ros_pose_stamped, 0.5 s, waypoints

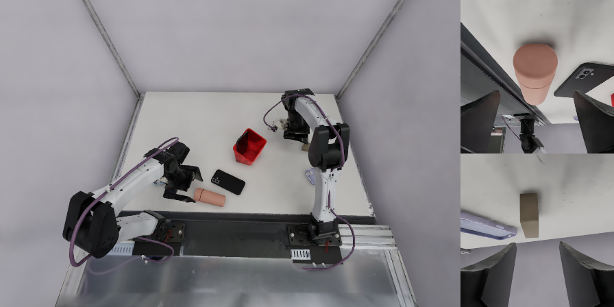R 412 -314 83, -4 -32 -95, 97 -25 4, 55. L 155 169 71, -4 -18 -98, 98 -22 0, 90. Camera -114 16 848, 49 2 -87, 2 -100 -1
right_pose: {position: {x: 0.4120, y: -0.3144, z: 0.0835}, orientation: {x: 0.783, y: 0.600, z: -0.118, w: 0.116}}
right_gripper: {position: 0.0550}
left_pose: {position: {x: 0.1552, y: 0.1690, z: 0.0707}, orientation: {x: 0.778, y: 0.622, z: -0.072, w: 0.059}}
left_gripper: {position: 0.0898}

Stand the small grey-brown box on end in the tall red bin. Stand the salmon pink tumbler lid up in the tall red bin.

right_pose: {position: {x: 0.4050, y: -0.3148, z: 0.0844}, orientation: {x: 0.776, y: 0.606, z: -0.137, w: 0.108}}
right_gripper: {position: 0.0547}
left_pose: {position: {x: 0.1551, y: 0.1692, z: 0.0706}, orientation: {x: 0.778, y: 0.621, z: -0.073, w: 0.058}}
left_gripper: {position: 0.0900}
